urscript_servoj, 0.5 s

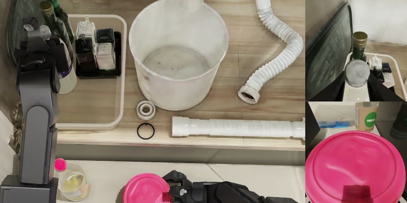R joints -31 14 76 -43 -7 36 -32, 337 15 79, 2 92 -40, 100 -2 0, 99. L joints 31 -11 -5 88 7 12 -54, 616 278 446, 90 14 -42, 15 -99 1, 34. Camera 107 22 1234, 42 1 -91, 3 -100 0
servoj([-0.5367, 0.2524, 1.3254, -0.7431, -0.1305, 0.6255, -0.5579]) # right
rq_move(3) # right
servoj([0.5484, -0.1896, -0.0868, 1.5359, 0.1181, 0.2180, -0.9376]) # left
rq_move(167) # left

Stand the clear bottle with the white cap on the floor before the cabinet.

servoj([-0.5440, 0.2431, 1.3278, -0.7401, -0.1279, 0.6269, -0.5410]) # right
rq_move(65) # right
rq_move(255) # left
